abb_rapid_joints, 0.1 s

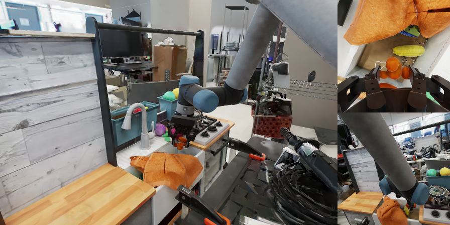R joints -207 -36 101 -160 -86 212, 627 -151 131, 10 4 -99, 86 51 11, 48. Camera 181 459 550, 61 -72 -34, -76 -65 0
MoveAbsJ [-207.3,-35.8,101.1,-159.6,-85.6,212.3], vmax, fine, tool0;
g_MoveTo 47.6;

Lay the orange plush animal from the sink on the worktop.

MoveAbsJ [-207.2,-39.2,102.3,-157.5,-85.6,212.3], vmax, fine, tool0;
g_MoveTo 8.6;
